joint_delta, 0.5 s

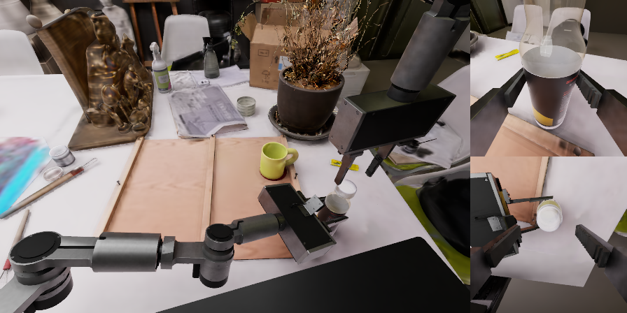R joints 23 49 9 -106 114 107 68, 358 -317 233, -1 0 -100, 4 -100 0, 66. L joints 22 112 15 -74 -8 21 -70, 362 -318 101, 16 -93 -34, -99 -17 0, 54. Torso joints 460. Base. Head -15 45. Camera 139 -17 573, 68 -17 -71, -25 -97 0

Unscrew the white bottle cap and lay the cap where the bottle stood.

R461490474473456456498499 L500500500500500500500484 B500500500 E501500
